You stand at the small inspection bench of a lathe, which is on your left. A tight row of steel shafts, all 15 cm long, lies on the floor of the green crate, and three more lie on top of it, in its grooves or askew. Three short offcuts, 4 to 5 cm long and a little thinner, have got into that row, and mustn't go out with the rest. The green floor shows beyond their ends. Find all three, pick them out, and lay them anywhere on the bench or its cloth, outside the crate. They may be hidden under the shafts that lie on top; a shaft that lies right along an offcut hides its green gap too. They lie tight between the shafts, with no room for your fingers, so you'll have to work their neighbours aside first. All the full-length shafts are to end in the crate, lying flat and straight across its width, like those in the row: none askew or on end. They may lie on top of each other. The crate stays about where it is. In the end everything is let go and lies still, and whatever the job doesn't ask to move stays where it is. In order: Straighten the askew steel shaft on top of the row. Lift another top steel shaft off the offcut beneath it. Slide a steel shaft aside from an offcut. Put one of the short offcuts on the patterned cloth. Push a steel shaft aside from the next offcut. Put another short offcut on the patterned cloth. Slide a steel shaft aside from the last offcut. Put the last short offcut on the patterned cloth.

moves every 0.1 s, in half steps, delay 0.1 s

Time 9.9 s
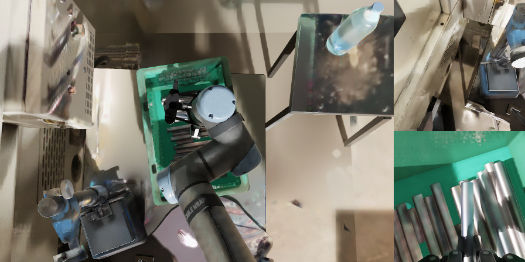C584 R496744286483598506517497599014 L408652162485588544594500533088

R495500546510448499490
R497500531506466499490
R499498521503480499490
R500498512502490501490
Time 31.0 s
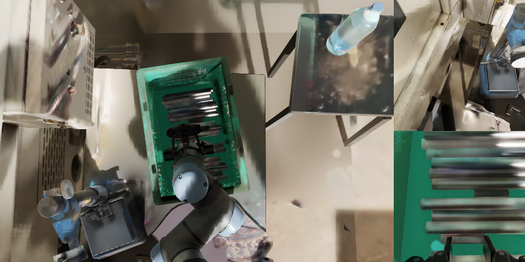C584 R491753269495594535599500514040 L408652162485588544594500533088

R512464503
R514468504
R511476502
R508484502
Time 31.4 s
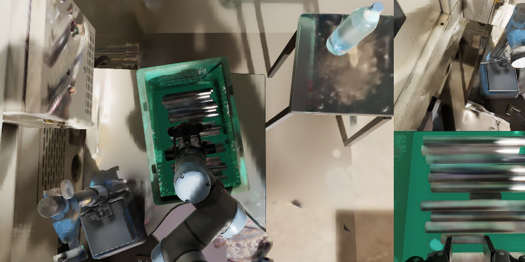C584 R492749269495594535599500515040 L408652162485588544594500533088

R504490500
R502492501
R500494500
R500496500
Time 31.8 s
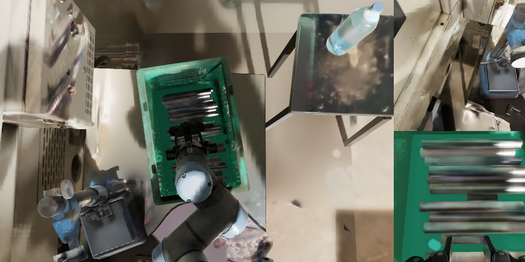C584 R493747269495594535599500515040 L408652162485588544594500533088

hold
hold
hold
hold
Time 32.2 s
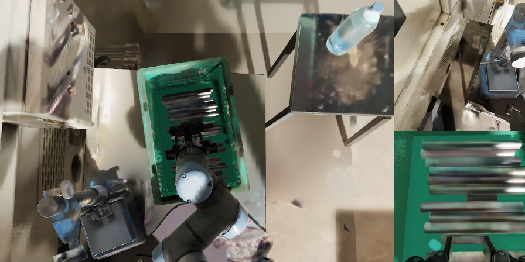C584 R493747269495594535599500514040 L408652162485588544594500533088

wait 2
R500486493
R501446472
R502390443
R512334404
R527292369
R527328387
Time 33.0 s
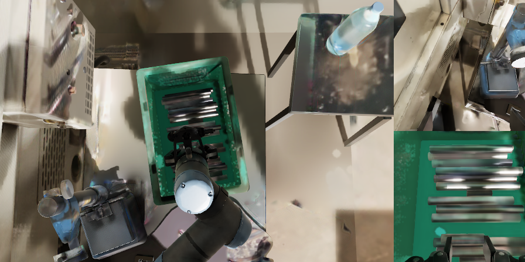C584 R493735263495593535599500514040 L408652162485588544594500533088

R544320367
R559326353
R573330343
R579350349
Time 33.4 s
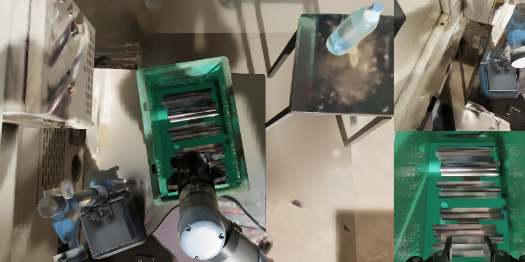C584 R498712247495593535599500514040 L408652162485588544594500533088

R571388377
R551428416
R533460450
R517480473
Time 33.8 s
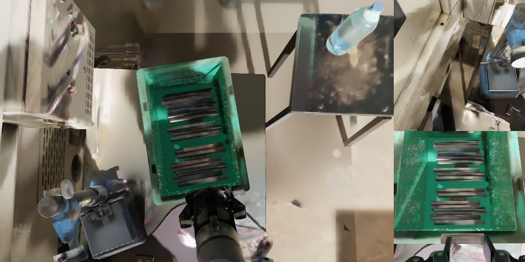C584 R506697232495593535599500514040 L408652162485588544594500533088

R507492488
R503498495
hold
hold
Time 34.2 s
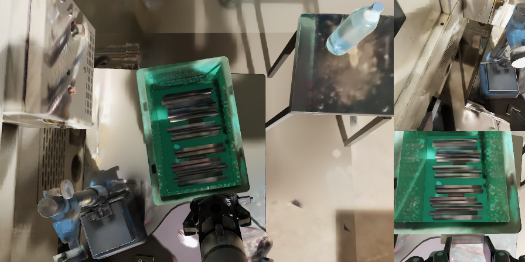C584 R508695230495593535599500514040 L408652162485588544594500533088

hold
R486528492
R460598466493500500490
R434686424486498501490
R424768376479498499490
R440730388482498498490
